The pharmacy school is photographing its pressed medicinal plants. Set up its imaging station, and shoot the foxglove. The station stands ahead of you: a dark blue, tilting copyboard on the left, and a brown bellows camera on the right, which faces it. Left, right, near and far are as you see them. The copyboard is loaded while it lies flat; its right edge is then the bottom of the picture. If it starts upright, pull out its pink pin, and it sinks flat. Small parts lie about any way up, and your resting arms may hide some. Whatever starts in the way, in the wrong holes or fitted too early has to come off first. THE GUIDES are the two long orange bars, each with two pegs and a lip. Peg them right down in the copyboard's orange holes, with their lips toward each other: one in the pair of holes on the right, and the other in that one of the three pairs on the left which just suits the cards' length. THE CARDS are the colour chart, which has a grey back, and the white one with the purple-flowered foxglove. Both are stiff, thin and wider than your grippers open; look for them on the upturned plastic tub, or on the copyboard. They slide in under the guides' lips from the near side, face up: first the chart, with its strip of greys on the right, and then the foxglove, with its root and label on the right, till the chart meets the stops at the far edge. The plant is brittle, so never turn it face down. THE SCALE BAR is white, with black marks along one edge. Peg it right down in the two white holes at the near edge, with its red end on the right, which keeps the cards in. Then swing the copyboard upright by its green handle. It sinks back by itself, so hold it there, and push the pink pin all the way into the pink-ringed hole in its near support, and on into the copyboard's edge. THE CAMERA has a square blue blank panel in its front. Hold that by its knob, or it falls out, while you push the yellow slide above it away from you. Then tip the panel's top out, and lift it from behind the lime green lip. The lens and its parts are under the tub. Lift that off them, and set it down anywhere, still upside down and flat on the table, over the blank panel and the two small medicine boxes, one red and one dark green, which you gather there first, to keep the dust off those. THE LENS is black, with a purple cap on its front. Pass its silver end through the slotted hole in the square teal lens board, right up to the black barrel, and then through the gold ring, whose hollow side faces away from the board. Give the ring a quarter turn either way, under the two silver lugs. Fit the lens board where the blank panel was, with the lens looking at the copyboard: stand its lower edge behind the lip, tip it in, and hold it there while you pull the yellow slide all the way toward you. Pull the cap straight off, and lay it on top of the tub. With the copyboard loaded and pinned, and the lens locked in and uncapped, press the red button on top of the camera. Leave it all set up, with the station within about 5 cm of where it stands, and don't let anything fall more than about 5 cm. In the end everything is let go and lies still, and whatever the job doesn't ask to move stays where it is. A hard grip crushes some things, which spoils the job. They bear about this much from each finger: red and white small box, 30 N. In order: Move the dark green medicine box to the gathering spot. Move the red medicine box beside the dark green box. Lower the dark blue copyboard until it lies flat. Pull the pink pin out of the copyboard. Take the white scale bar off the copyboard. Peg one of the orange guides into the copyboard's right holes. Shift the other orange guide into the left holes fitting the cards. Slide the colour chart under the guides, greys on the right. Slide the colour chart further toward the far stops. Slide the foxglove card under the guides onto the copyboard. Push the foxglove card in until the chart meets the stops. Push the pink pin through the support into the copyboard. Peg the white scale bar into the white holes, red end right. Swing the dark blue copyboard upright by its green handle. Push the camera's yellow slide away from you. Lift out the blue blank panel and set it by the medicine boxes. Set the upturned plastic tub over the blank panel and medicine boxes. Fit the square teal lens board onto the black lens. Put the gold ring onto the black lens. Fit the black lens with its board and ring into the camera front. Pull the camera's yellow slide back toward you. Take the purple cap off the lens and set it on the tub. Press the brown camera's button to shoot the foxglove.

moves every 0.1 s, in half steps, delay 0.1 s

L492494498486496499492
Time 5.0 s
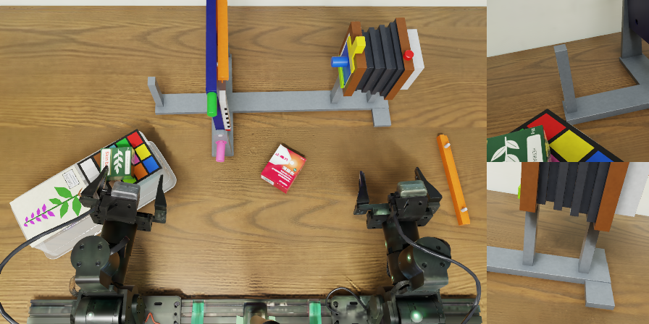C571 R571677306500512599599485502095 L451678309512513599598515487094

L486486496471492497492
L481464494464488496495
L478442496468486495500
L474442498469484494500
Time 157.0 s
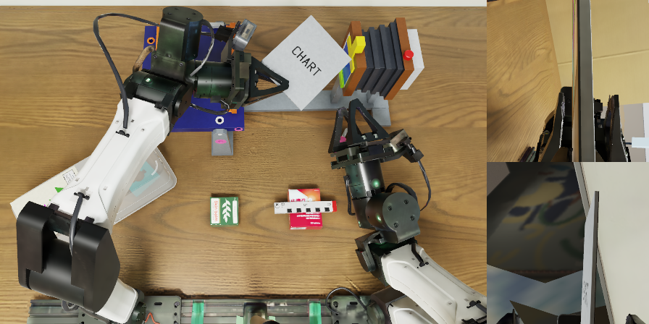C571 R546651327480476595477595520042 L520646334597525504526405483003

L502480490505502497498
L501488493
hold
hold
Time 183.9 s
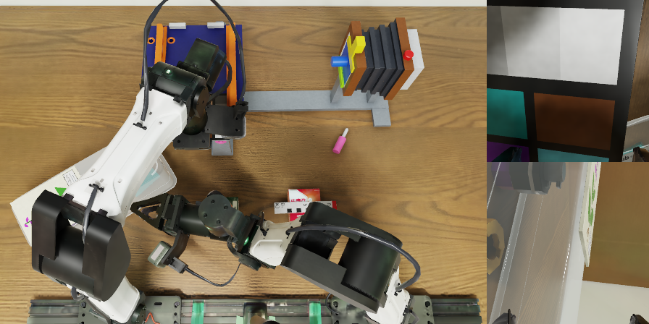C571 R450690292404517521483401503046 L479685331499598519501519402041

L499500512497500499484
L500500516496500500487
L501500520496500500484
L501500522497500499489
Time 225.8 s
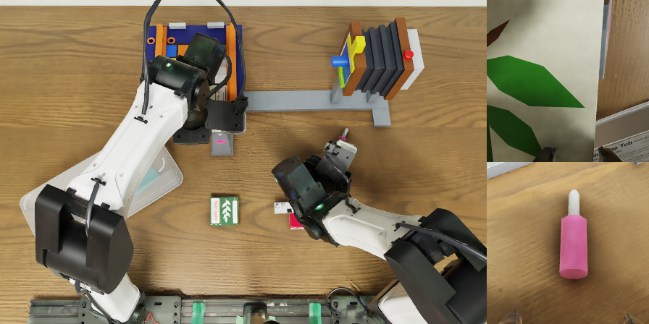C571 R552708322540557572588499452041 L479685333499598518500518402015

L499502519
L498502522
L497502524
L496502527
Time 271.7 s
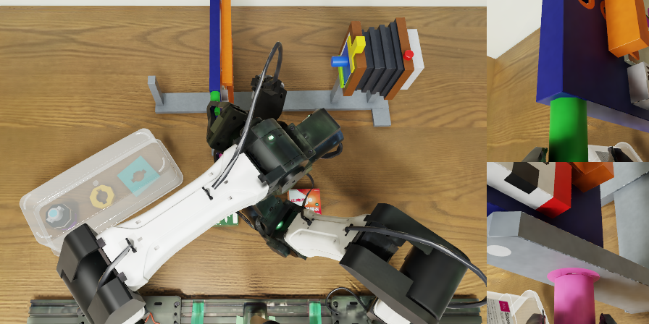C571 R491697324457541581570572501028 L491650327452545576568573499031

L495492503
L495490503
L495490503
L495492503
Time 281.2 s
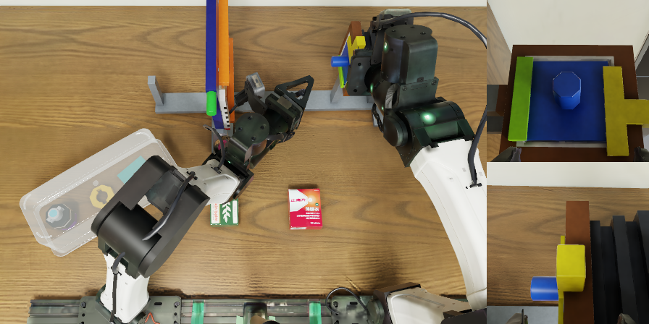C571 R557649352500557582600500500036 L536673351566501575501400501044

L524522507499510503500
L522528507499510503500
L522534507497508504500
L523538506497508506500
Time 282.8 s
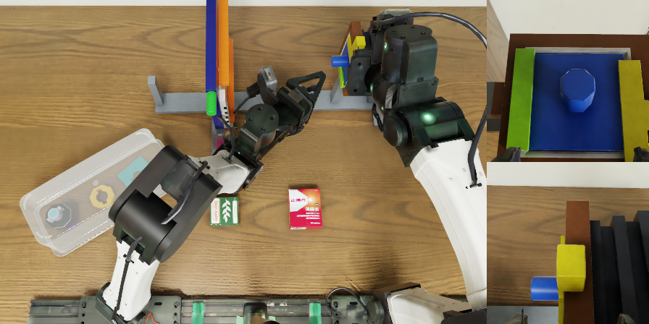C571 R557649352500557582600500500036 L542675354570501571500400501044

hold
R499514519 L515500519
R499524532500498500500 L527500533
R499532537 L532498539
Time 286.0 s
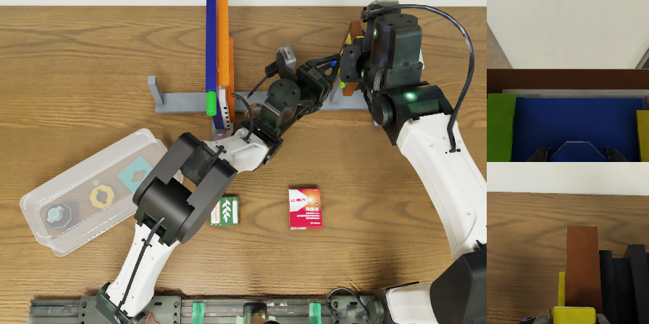C571 R557657362499557582600500501016 L551675366570500571500400500019

R502502499499500498494 L499502498500502500491
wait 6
L501502497
hold
R502496508
R500492518
R500492518
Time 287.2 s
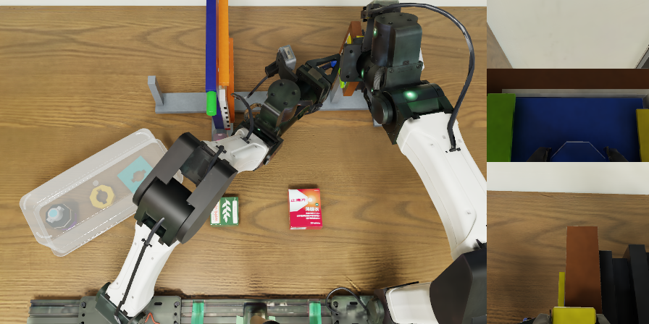C571 R557657363499557582600500501016 L551675366570500571500400500019

R500492518
R500492518
R500492521
R499492519
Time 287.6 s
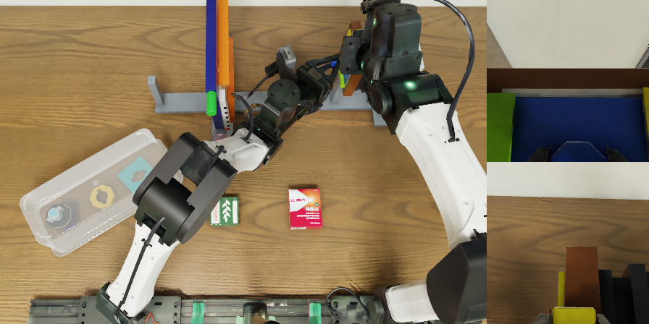C571 R557655366500557582600499501016 L551675366570500571500400500019

R499492519
R499492519
R500492516
R499494512
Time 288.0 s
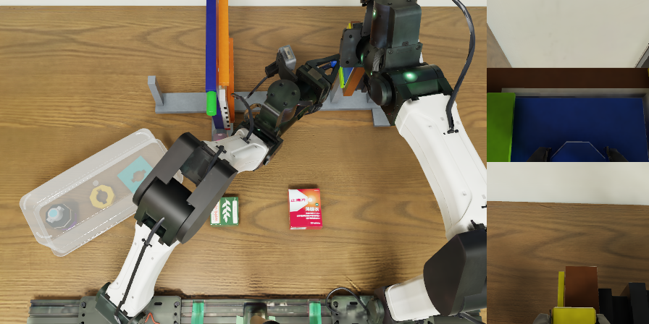C571 R557655368500558582600499500016 L551675366571500571500400500019

R499494512
R499494512
R499494512
R499494512
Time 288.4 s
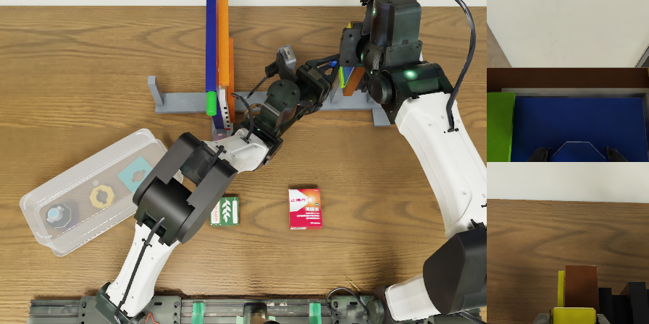C571 R557655368500558581600499500016 L551675366571500571500400500019

R499494512
R499494512
R499494512
R497496506504498500519
R494498501504498500519
R494500501504498503511
R495502498
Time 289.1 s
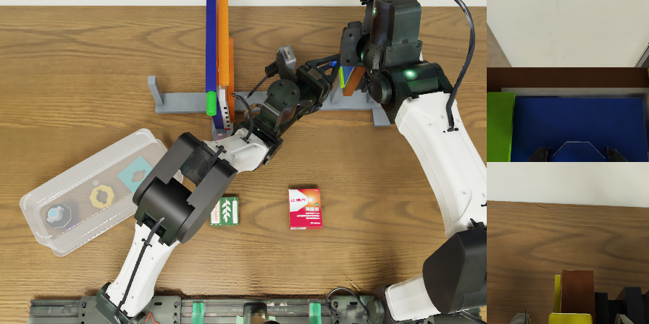C571 R557654368501558582600497501034 L551675366571500571500400500019

R495504498501500506500
R492504498501500506500
R494504497501500506500
R495504498502500508500
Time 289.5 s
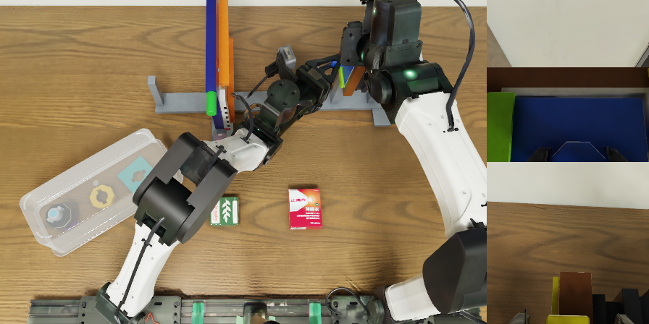C571 R558654369502557582600496501034 L551675366571500571500400500019

R496506497501498506500
R494510494498498505500
R492508493498498505500
R494502494
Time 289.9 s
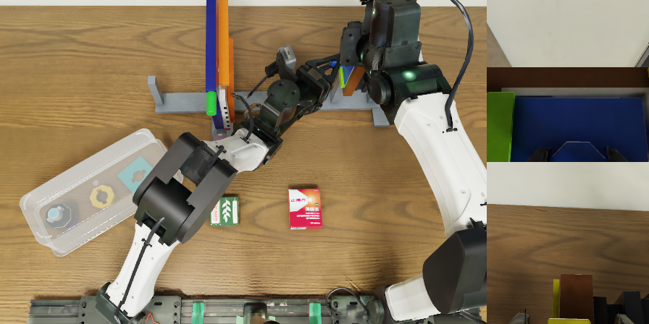C571 R557654369501557582600497501034 L551675366571500571500400500019

R498498496
R498494496
R499490498
R499490498
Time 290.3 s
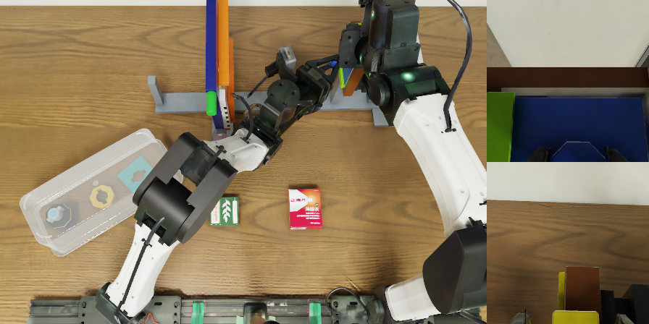C571 R557656368500557582600499501034 L551675366571500571500400500019

R502492499
R502496499
hold
hold
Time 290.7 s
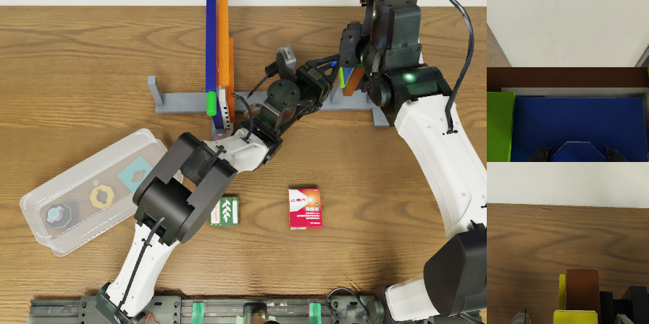C571 R557654368500557582600499501034 L551675366571500571500400500019

R500484475 L496502502500498491490
R499468451 L490504503500498482490
R501454434 L491506505498498476490
R498452437 L493508504498500476490
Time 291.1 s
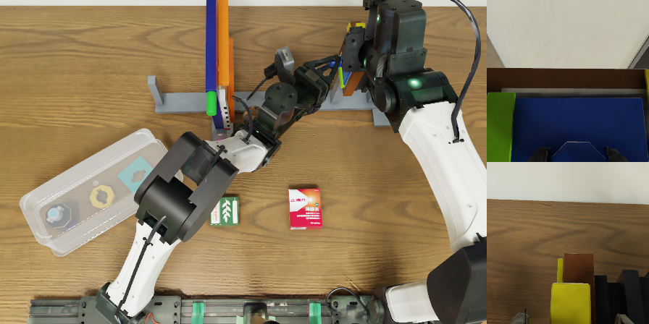C571 R557651364499557582600499501034 L551675366570496571495400499019

R498470454 L495506503497500481490
R498496476 L493506504496500480490
R500514491492502498500 L493508504496500475490
R501522497492502498500 L493498504496500480490
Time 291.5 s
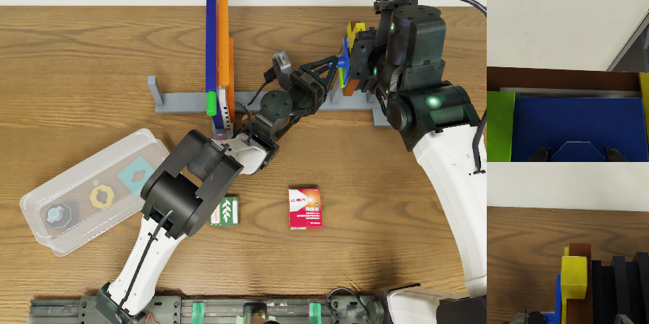C571 R557644356498554584600500502034 L550676366570488571485401499019

R502518499495502498500 L491490505495500487490
R500514500 L484484504496500493490
R500514500 L475480504499500494490
R501510502 L472478503
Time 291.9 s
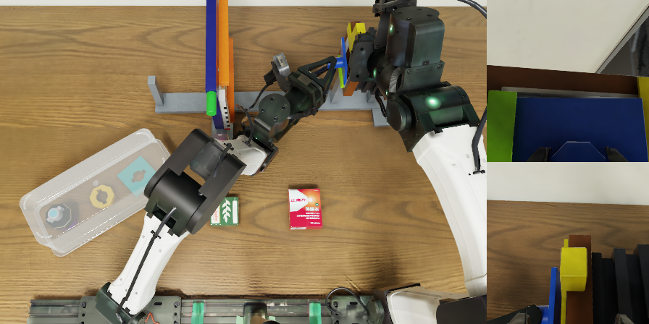C571 R557645356498555583600500502034 L549676366569486571480402500019

R503510501 L467476506
R501510502 L464474508
R501510502 L461474512
R499508503 L456474515501494497490
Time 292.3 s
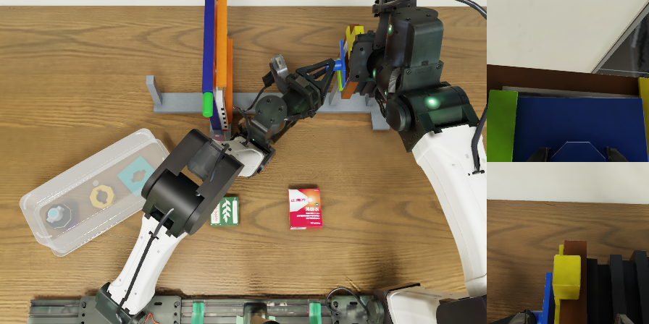C571 R557645356499556583600500501034 L548676364571486569479402501019

R499508503 L453472518502492495490
R499508503 L454472520502492495490
R499504503 L456474524502490495490
L459474524502490495490
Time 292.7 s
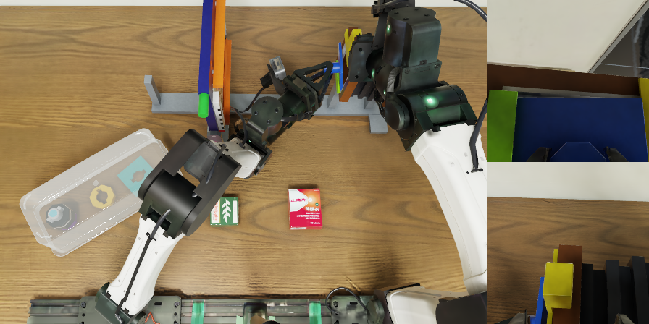C571 R557646356499556583600499501034 L547676363572487568480402502019

L460472526502488495490
L460472526502488495490
L460472526502488495490
L460472526502488495490
L460472526502488495490
L460472526502488495490
L472478520503492496490
L482484512501494497490
L483484511
L489488506502496499490
L495490503502498499490
L500494500500500500490
L502494499
L502490499
L500484500
L500480500
L500474500
L500474500
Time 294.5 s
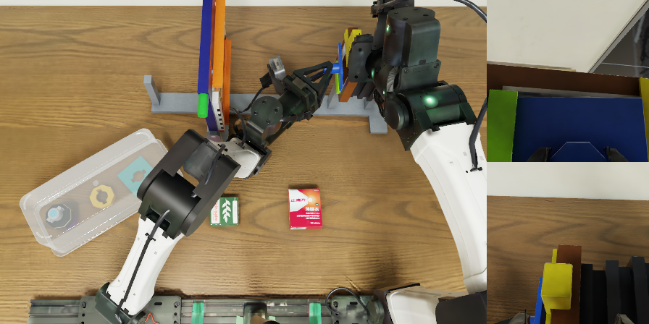C571 R557646356499557582600499501034 L547676363573487568480402503019

L498476501
L498476501
L498476501
L498476501
L498476501
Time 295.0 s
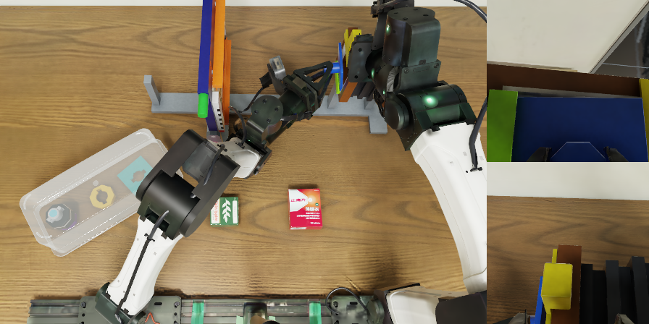C571 R557646356499557582600499501034 L547676363573488568481402503019

L500476500
L499478498
L497478499
L498478501
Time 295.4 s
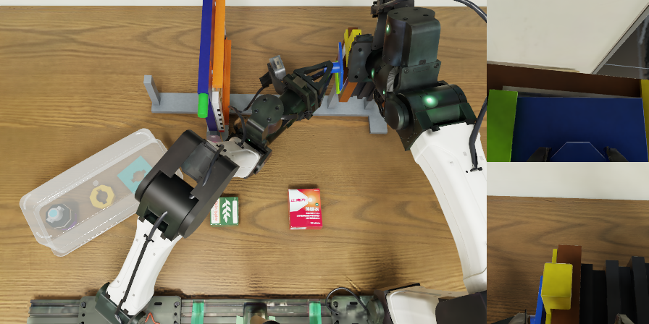C571 R557646356499557582600499501034 L547676363573489568481402504019

L498480501
L499474498
L499468498
L499464498
L497458499505500497490
L497458499506500494490
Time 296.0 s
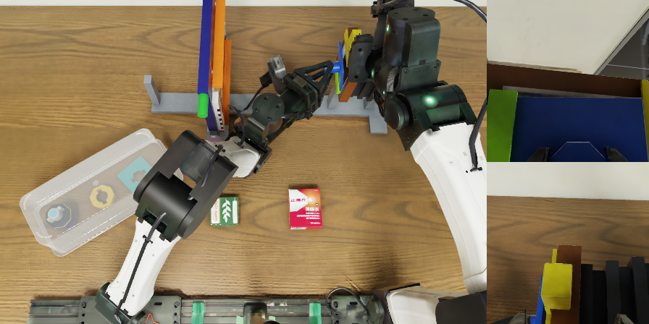C571 R557646356499557582600499501034 L547676363573491568483402505019

L497460499508500494490
L499460498508500494490
L499460498508500494490
L499460498508500494490
L499460498508500494490
L499460498508500494490
L499460498508500494490
L498460501508498494490
L496460505508498494490
L497462506509498495490
L498460505509498495490
L498460505509498495490
L498460505509498495490
L498460505509498495490
L498460505509498495490
L498462505509498495490
L497462506508498494490
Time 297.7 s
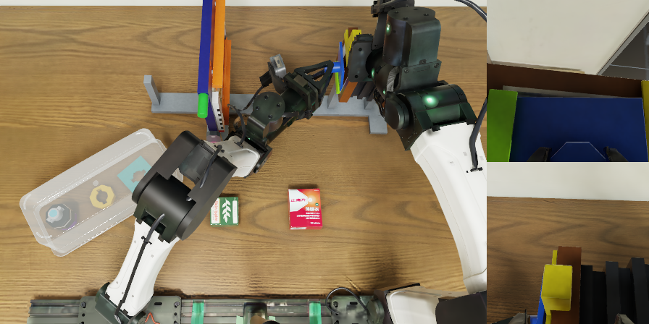C571 R557646356499556583600499501034 L548675363573492568484402505019

L497460506508498494490
L498462505508498494490
L500454504510500490490
L504446503510500485490
L504440503513500482490
L504434503514500479490
L503440505512500480490
L504454507508500485490
L504458507507500487490
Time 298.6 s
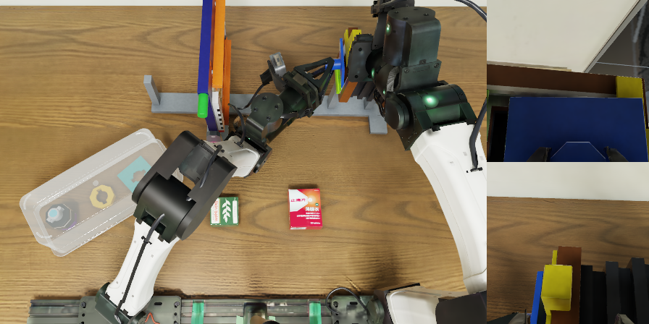C571 R557646356499556583600499501034 L547672362573487568480402502019

L505458509507500487490
L504460507508500489490
L504468507507498492490
L503480505504498495490
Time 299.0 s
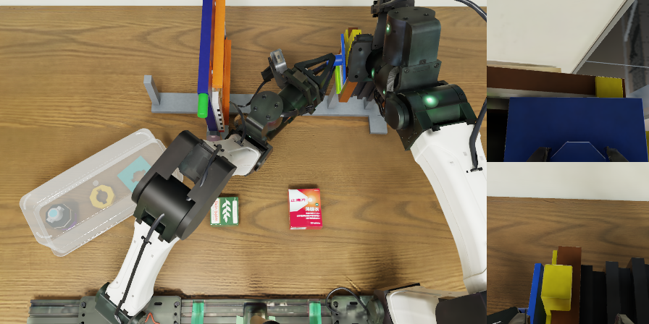C571 R557646356499556583600499501034 L547669363572483567476403501020

L501480506504498495490
L499482503
L496484497
L483488498502498499490
L474492498
L473498496
L470510495
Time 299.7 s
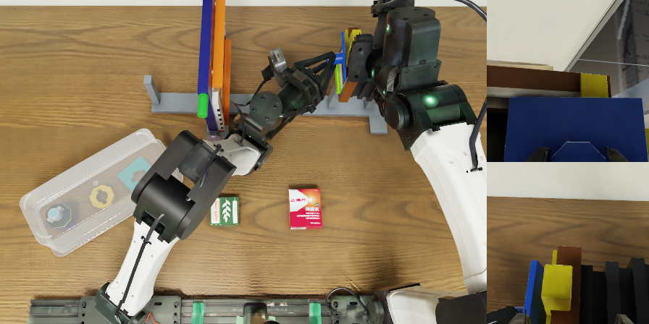C571 R557646356499556583600499501034 L547667363572480566474403499020

L468518495494498506490
L468522495495498507490
L474516494495498507490
L475514495497500506490
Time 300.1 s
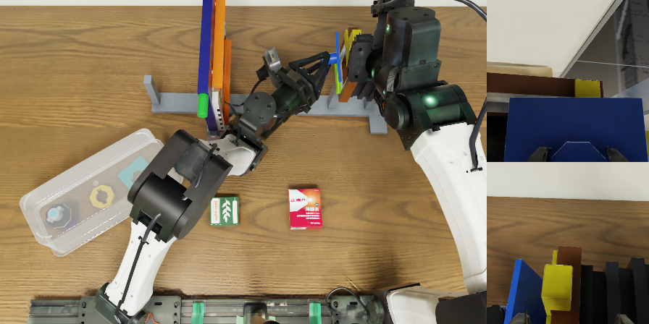C571 R557646356499557583600499501034 L544668363572480567474403500020

L473514496497500506490
L470518498497498506490
L473518496497498506490
L481516494497498506490
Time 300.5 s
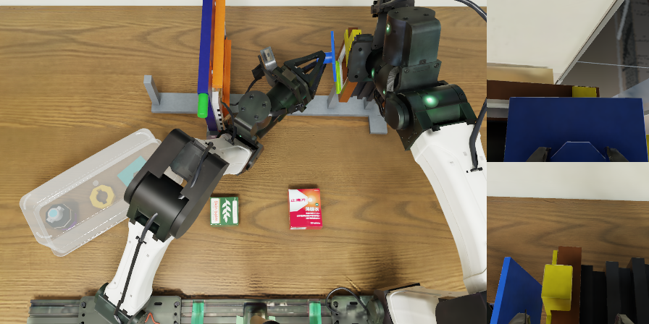C571 R557646356499557583600499501034 L542668363572481567475403500020

L486514491496500505490
L486512491
L486512491
L485512492
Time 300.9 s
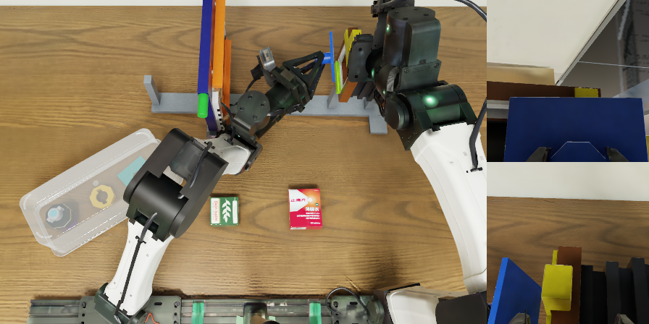C571 R557646356499557583600499501034 L542668363572481566475403500020

L489508497
L493506499
L496506500
L497506499
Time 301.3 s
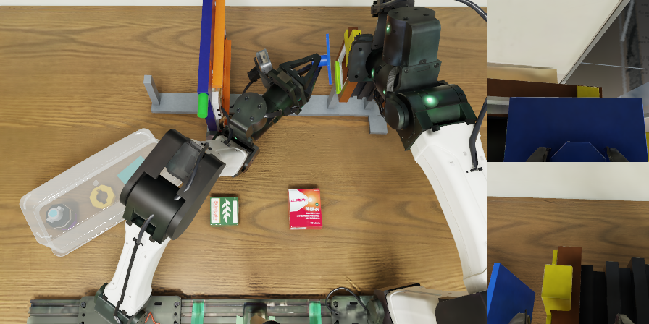C571 R557646356499557583600499501034 L540669362572483567476403501020

L500504500
hold
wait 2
L500498470508504507490
L499496439515510515490
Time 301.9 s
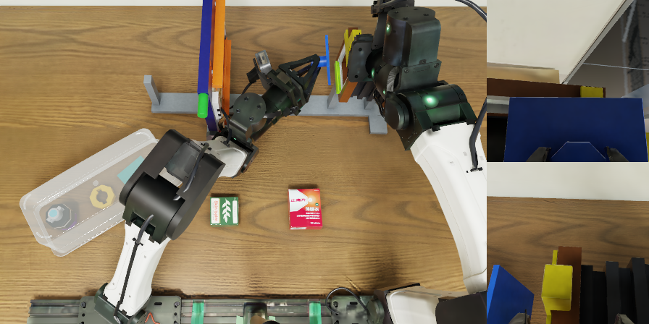C571 R557646356499557583600499501034 L540670362572484567477403502020

L500490416521514518490
L501484409526516520490
L507486403527520522490
L512492403527520522490
